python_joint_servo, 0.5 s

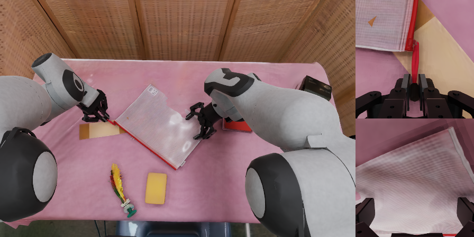R joints 6 39 0 -110 50 121 -8, 523 -61 17, -28 63 -73, -93 -38 3, 85. L joints 0 33 11 -113 -28 129 102, 551 305 29, -16 -30 -94, -89 45 1, 9. Camera 230 -12 851, 37 1 -93, 4 -100 1
right.servo_j([0.109, 0.674, -0.004, -1.923, 0.870, 2.106, -0.132])
right.gripper.move(0.085)
left.servo_j([0.005, 0.577, 0.184, -1.969, -0.481, 2.257, 1.781])
left.gripper.move(0.009)

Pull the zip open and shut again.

right.servo_j([0.112, 0.692, -0.008, -1.923, 0.864, 2.125, -0.143])
left.servo_j([-0.166, 0.448, 0.301, -2.188, -0.459, 2.487, 1.346])
left.gripper.move(0.000)
